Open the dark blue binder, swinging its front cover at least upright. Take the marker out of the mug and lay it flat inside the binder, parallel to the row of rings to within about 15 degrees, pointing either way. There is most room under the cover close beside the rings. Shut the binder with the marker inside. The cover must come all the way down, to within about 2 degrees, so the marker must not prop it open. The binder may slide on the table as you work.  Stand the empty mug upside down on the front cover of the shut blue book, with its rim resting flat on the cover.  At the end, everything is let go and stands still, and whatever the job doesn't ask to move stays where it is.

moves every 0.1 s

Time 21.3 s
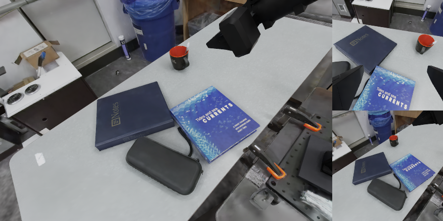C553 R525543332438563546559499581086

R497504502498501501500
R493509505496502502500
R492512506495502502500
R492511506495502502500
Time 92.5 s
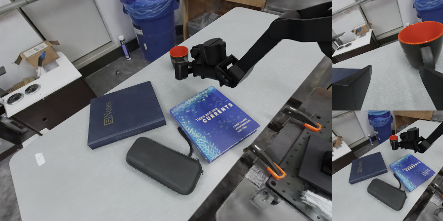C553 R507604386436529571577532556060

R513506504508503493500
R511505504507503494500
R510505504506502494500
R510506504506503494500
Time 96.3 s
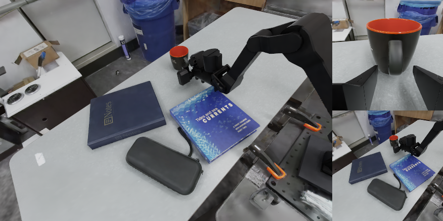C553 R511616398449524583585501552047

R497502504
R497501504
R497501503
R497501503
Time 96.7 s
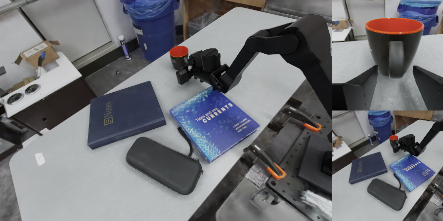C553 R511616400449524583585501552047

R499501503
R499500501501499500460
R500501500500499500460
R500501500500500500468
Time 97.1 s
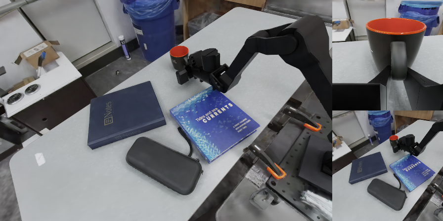C553 R510616400448524582585501553013

R500500500500500500487
R499500500500500500488
R500500501500500500488
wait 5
R500484500
R501468500
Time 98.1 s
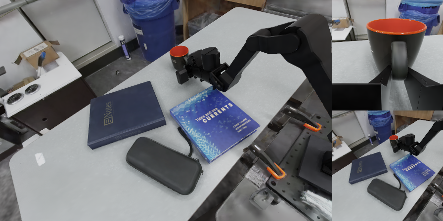C553 R510616400448525582585501553012

R500461496497501504490
R500461492495501509490
R501475486491502514490
R502483485489503517490
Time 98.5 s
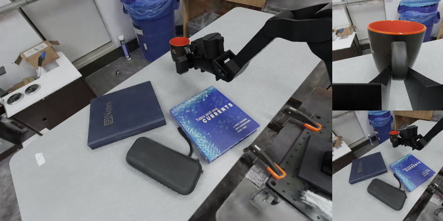C553 R511602398448526581585512551012

R502489485489502516490
R502490487490502515490
R501492489493501511490
R501492489493502511490
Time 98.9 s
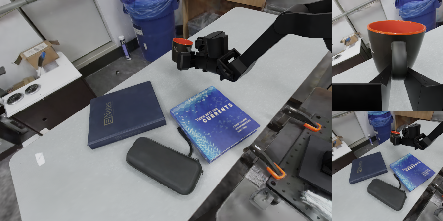C553 R512599392446527579582538543012

R500492488491502513490
R501493490493502511490
R501493490492502511490
R501492488491502512490
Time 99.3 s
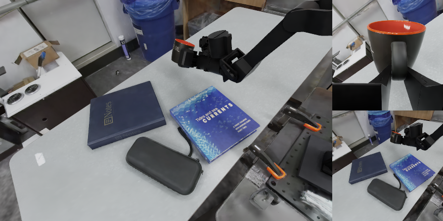C553 R513598388445528578577552536012

R501492490493501511490
R500493489493501511490
R501493487491502512490
R501494490492502511490
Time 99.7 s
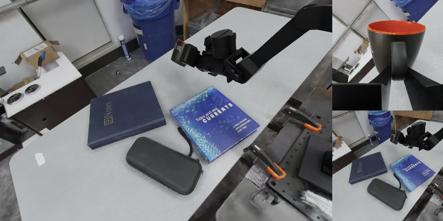C553 R513596383442529576569568526012

R500494489492502511490
R501494488491502512490
R501494490492502511490
R501494490491502511490
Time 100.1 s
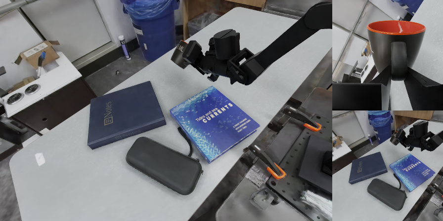C553 R514595379441530575558580514012

R501494487490502511490
R500494489492502510490
R500494489492502510490
R501494488490502512490
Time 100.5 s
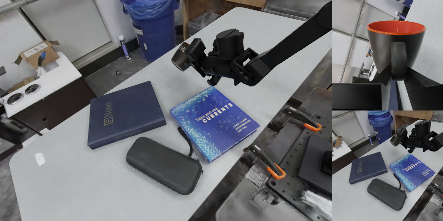C553 R515594374439532573546589500012

R501495490491502510490
R501496489491502510490
R501494488490502511490
R501495490492502510490
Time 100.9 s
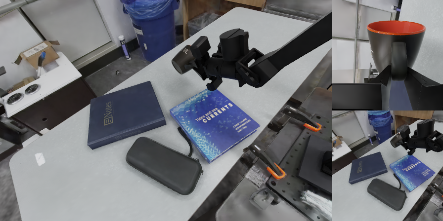C553 R515593370437533571532593485012

R501495489491502510490
R501496487490502511490
R501496490491502510490
R501497489491502510490
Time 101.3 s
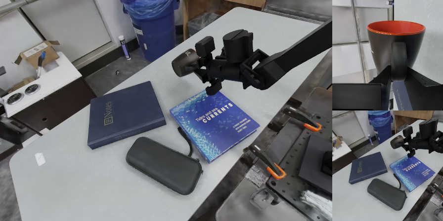C553 R516593365436534569520594472012

R500495487489503511490
R500496489491502509490
R500496489491502509490
R502496488489503510490
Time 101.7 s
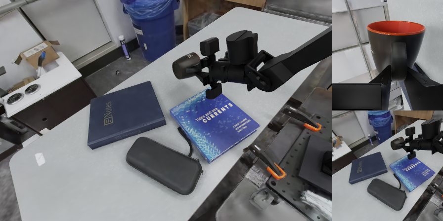C553 R516592361434535567509592461012

R501496490490502509490
R501497489490502509490
R501496487489503511490
R501497490491503509490
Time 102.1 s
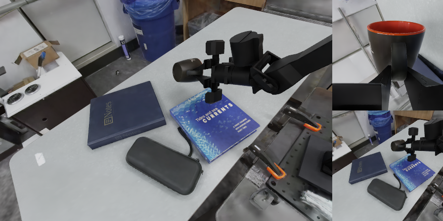C553 R517592355432537564493583444012

R501498489491502509490
R501497488489502510490
R500497490490502509490
R501497490490502508490
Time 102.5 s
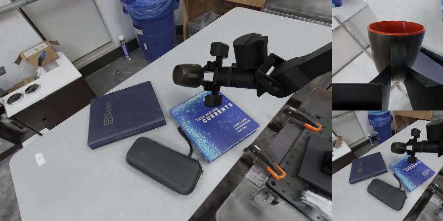C553 R517592351430538561483574434012

R502498488488503509490
R501498489490503508490
R500499489490503508490
R501498488488503509490
